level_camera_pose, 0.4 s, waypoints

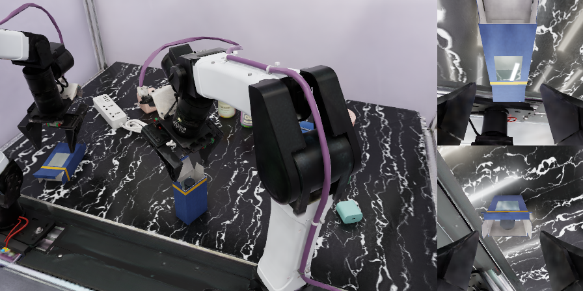R -64 504 570, -29 91 28, 68 -1 73, 80. L -402 569 714, 1 100 6, 99 0 -11, 86. Camera 651, 0 63 78, 100 0 0
R484626392471591528568499573080 L400642428501600506599500489086

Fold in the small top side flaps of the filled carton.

R484630392471592527568501573061
